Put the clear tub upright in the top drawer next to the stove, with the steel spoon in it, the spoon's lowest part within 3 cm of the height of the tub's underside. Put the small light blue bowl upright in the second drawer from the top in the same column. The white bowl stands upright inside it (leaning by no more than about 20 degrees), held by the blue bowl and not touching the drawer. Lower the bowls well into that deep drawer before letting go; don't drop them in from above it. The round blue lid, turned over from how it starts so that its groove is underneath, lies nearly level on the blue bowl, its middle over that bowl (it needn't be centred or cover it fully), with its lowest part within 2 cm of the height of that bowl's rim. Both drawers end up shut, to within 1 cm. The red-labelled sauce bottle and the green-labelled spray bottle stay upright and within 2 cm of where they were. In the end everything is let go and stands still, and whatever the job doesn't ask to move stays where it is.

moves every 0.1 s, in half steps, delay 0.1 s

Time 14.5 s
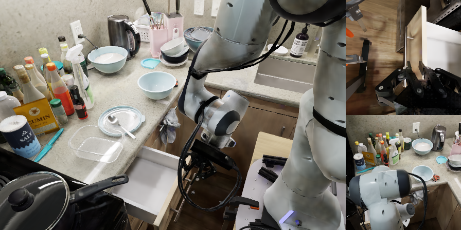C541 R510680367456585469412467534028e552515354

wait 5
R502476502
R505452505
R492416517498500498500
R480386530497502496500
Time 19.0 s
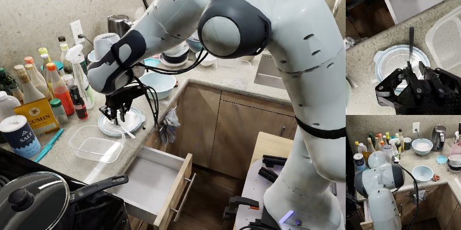C541 R443659423498600497427497432028e529534364

R491504521504496497500
R491504521504496497500
R492504519
R492504517
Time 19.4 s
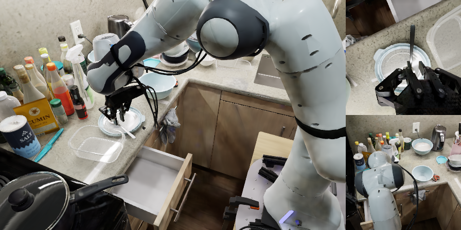C541 R442659424499600498428498430028e528535365

R495504509
R497502506
hold
hold
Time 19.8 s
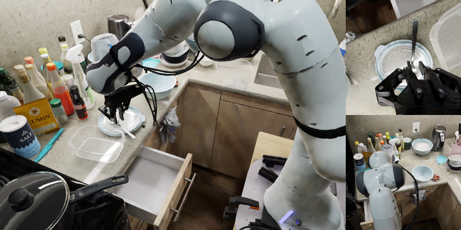C541 R442660426500600499429499429028e528537366

R501498496
R502498496
R502498496
hold
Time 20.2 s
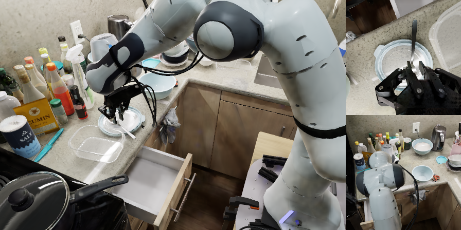C541 R441660426500600499429499430028e528537366

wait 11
R504498499
hold
hold
hold
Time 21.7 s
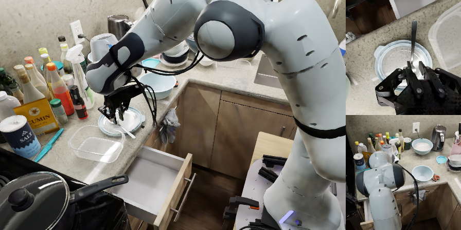C541 R442659425500600499429499430028e528536366

hold
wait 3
R506512497500502500500
R513522490500506500500
R511536491
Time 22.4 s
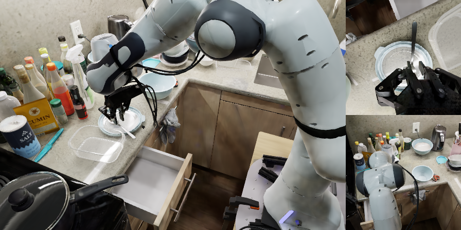C541 R442660425501600499428499430028e528536366

R505544495
R498546500
R492550503
R487542504
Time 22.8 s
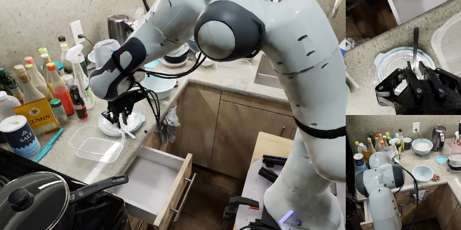C541 R445664423502600498427500431028e527537365

R485532506
R483522504
R481514504
R481512504501502506472
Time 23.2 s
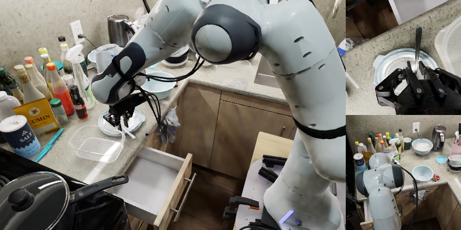C541 R446667423502600499427501431028e526538366

R481512504501502506472
R484512502499502504475
R488512500498500502484
R492508501498500502492
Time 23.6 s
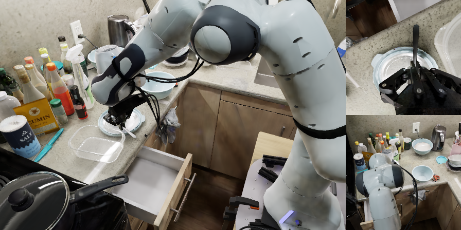C541 R444668424501600500427500432009e526538366

R492508501498500502492
R494492501500500500492
R496476501
R496448501
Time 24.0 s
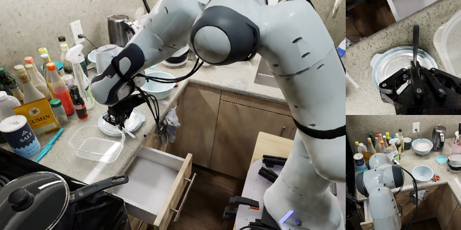C541 R444668424500600500427500432009e526538366

R498424502
R504412501
R510408497
R516426498
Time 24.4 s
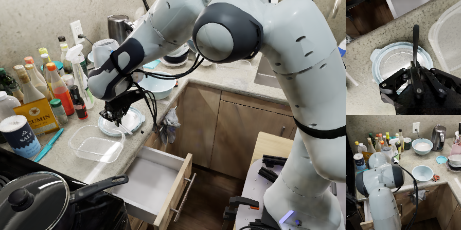C541 R441662424498600500427498432009e527537365

R520450501
R522468501501500494492
R524480501501500494492
R524482501501498494492
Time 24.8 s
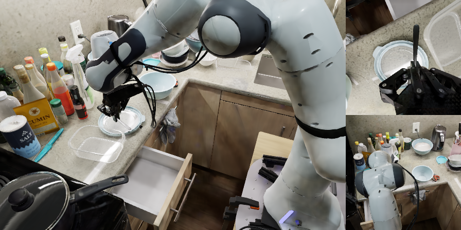C541 R440656424497600499427497432009e529534365

R524482501501498494492
R522480501501498494492
R516482498
R510488497
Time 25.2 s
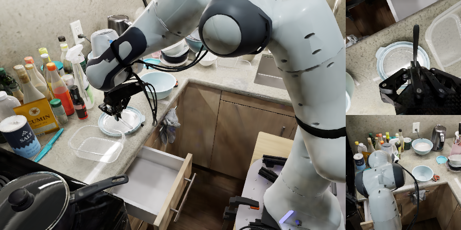C541 R442655424499600499427499432009e530534364

R506496497
R504502497
R502504498
R500504502
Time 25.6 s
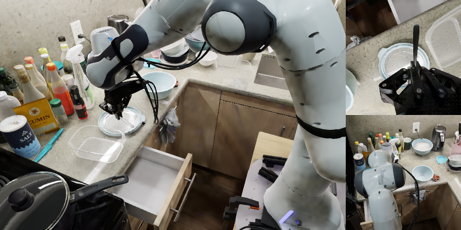C541 R443654424500600499427499431009e531533364

R498502502
R496500503
R496500503
R496500503
R496500503
R496500503
R496500503
R496500503
R496500503
R496500503
R496500501
R498502502
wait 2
R493488489498494498492
R487472478497486494492
R477454457493474489492
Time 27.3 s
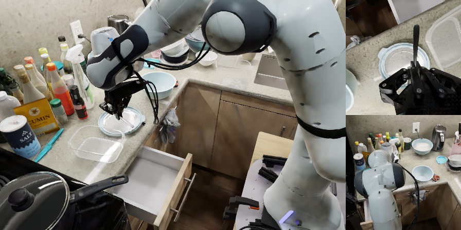C541 R443653424500600500428500431008e531532363

R472442436490464485492
R465452423486456482492
R464466419486452480492
R466484419485450478492
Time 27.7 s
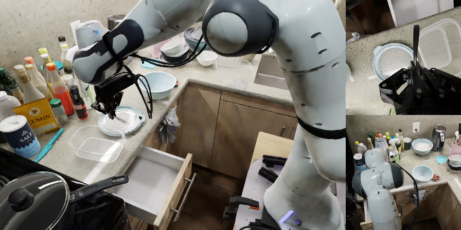C541 R439646415507600497439502421008e530533362

R465500429487452478492
R470510448488460482492
R471514460490466485492
R476512467490470487492
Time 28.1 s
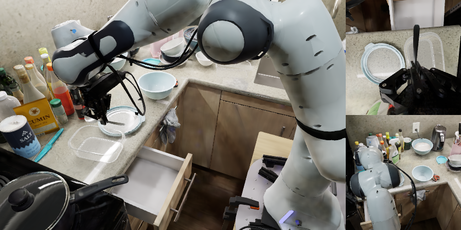C541 R435644405516598495456502410008e526536360

R478508469491472489492
R479504471491476491492
R483504476493480491492
R485504478493482491492
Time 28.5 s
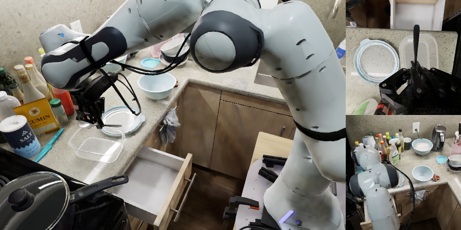C541 R432645401521598494466502406008e523540360

R487504478493482491492
R487504478493482493492
R487504476493482493492
R490504481493484493492
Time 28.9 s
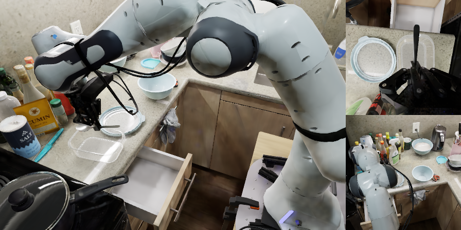C541 R430645398524597494473501404008e521542360

R492504485493488495492
R495504489495490495492
R497504494495492495492
R497504494495492495492
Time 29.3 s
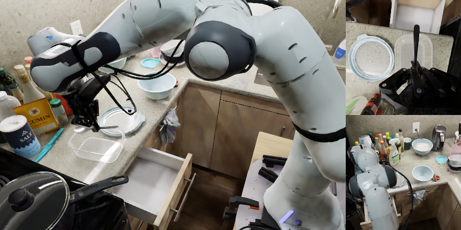C541 R430645397526597495475501403008e520544360

R497504492494494497492
R497504494496494498492
R499504496
hold
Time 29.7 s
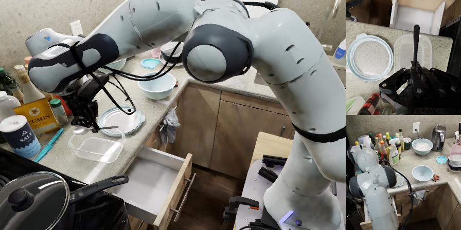C541 R429645396527596494478500402008e519545360

hold
hold
hold
hold
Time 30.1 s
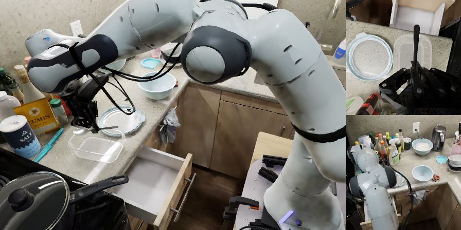C541 R429645396527596493478500402008e519546360

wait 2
R502518496500504500492
R502536496
R503558494500508500492
R503574494500508502492
R499576494501510504492
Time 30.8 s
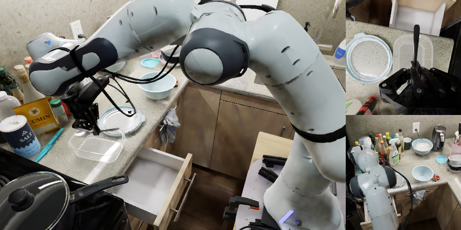C541 R430650396529595493478499402008e518547361

R499572494501510504492
R497564494499508504492
R497558494499508504492
R495542493499508506492
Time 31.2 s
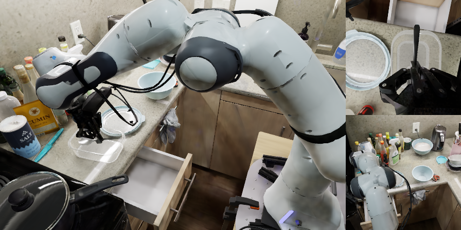C541 R430659396529595493477500403009e516551361

R495526493499508506492
R495512493499508506520
R495504493499508506520
R495504493499508506519
